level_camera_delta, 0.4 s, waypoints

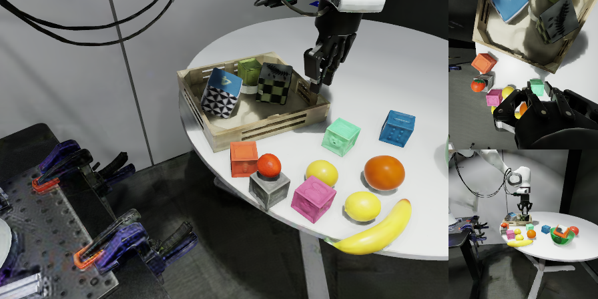R 196 345 532, 0 100 -1, 73 1 69, 40. Camera 490, 0 71 70, 100 0 0

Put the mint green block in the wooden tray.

R561534469501497500549
